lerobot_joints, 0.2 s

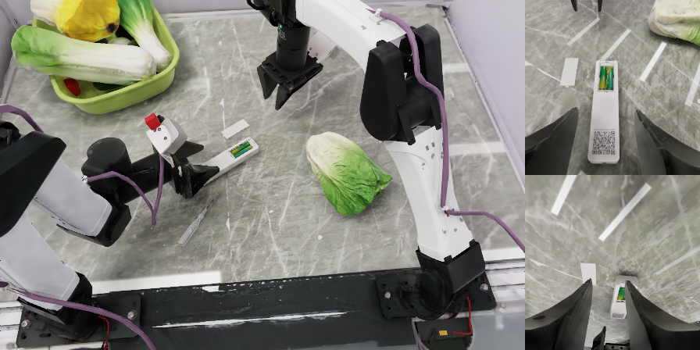R joints 26 139 130 -80 2 80, 408 -64 77, 4 -1 -100, -80 -60 -3, 36. L joints -25 99 12 77 35 4, 275 87 71, 52 -84 -14, -85 -53 2, 59. Camera -130 9 715, 48 -4 -87, -8 -100 0
{"right_j1.pos": 26.5, "right_j2.pos": 138.6, "right_j3.pos": 129.6, "right_j4.pos": -79.9, "right_j5.pos": 1.6, "right_j6.pos": 80.5, "right_grip.pos": 42, "left_j1.pos": -24.6, "left_j2.pos": 99.3, "left_j3.pos": 12.1, "left_j4.pos": 77.4, "left_j5.pos": 34.8, "left_j6.pos": 4.2, "left_grip.pos": 69}

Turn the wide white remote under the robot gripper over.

{"right_j1.pos": 23.3, "right_j2.pos": 131.4, "right_j3.pos": 124.3, "right_j4.pos": -79.7, "right_j5.pos": 3.2, "right_j6.pos": 71.5, "right_grip.pos": 41, "left_j1.pos": -24.5, "left_j2.pos": 99.1, "left_j3.pos": 12.1, "left_j4.pos": 78.4, "left_j5.pos": 34.7, "left_j6.pos": 3.8, "left_grip.pos": 69}
